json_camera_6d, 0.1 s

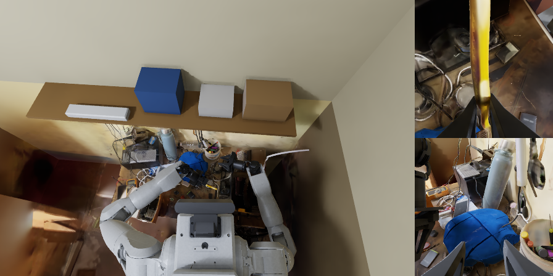R 84 142 1277, -91 -15 38, 35 -79 51, 38. L -19 293 1310, 59 57 57, -51 81 -28, 13. Camera 1477, -2 -45 -89
{"right": {"position": [0.084, 0.142, 1.277], "rotation": [-0.224, -0.597, -0.770, 0.348, -0.787, 0.509], "gripper": 0.038}, "left": {"position": [-0.019, 0.293, 1.310], "rotation": [0.625, 0.130, -0.770, -0.515, 0.810, -0.281], "gripper": 0.013}}

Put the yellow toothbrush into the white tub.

{"right": {"position": [0.082, 0.171, 1.257], "rotation": [-0.156, -0.564, -0.811, 0.325, -0.804, 0.498], "gripper": 0.039}, "left": {"position": [-0.026, 0.280, 1.304], "rotation": [0.626, -0.005, -0.780, -0.409, 0.849, -0.333], "gripper": 0.000}}
